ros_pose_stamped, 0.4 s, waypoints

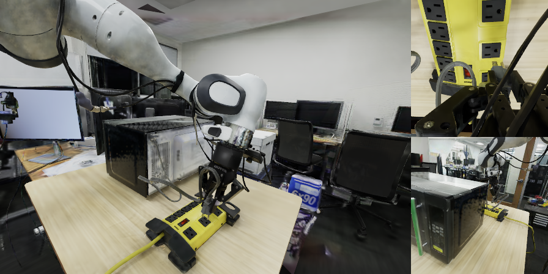R 546 -325 103, -31 12 -94, -8 -99 -9, 24. Camera 224 -530 380, 79 57 -24, 59 -80 5
pose: {position: {x: 0.5462, y: -0.3250, z: 0.1033}, orientation: {x: -0.985, y: 0.034, z: 0.161, w: 0.054}}
gripper: {position: 0.0236}

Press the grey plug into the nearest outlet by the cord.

pose: {position: {x: 0.4967, y: -0.3161, z: 0.1008}, orientation: {x: -0.983, y: 0.018, z: 0.176, w: 0.047}}
gripper: {position: 0.0003}
